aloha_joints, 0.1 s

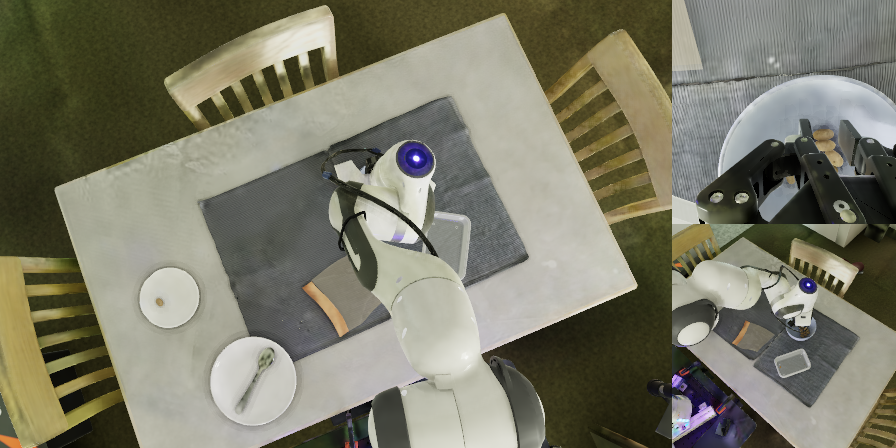R joints -11 38 -3 -103 19 143 67, 653 -138 61, 9 13 -99, 99 -10 7, 29. Camera 451 32 1294, 13 -5 -99, -38 -93 0
[-0.186, 0.658, -0.056, -1.793, 0.323, 2.492, 1.167, 0.33]

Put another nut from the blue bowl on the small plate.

[-0.169, 0.738, -0.075, -1.736, 0.297, 2.521, 1.189, 0.32]
